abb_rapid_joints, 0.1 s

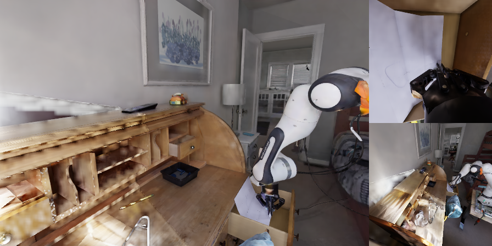R joints 0 44 -14 -121 18 158 -133, 496 -154 -93, -10 -3 -99, -95 -30 10, 9. Camera 167 679 543, 75 -63 -21, -64 -76 -1
MoveAbsJ [0.3,43.8,-14.0,-120.8,17.8,157.7,-133.1], vmax, fine, tool0;
g_MoveTo 8.7;

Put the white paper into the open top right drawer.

MoveAbsJ [0.1,45.6,-14.0,-119.7,17.7,157.9,-133.1], vmax, fine, tool0;
g_MoveTo 0.3;
